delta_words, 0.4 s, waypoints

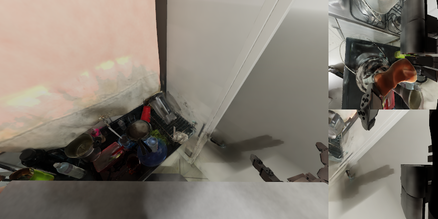R 451 488 144, 0 37 93, -100 -2 1, 162, tips -100 4 163, -213 -171 119, -193 -198 119, -52 -80 42, -34 -101 42. L -572 668 -55, -6 99 15, -99 -8 12, 85, tips -105 25 157, -158 140 131, -124 150 141, -46 83 41, -29 103 40. Base. Camera 936, -1 76 66, 100 1 0

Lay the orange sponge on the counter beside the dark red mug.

R right 0 tipaway 0t500500500i501501501m500500500r500500499l500500500 L right 111 down 19 away 59 tipnear 8 cw 10 tipleft 1 close 11t500500500i499501501m500500500r500500499l500500500 B500500500
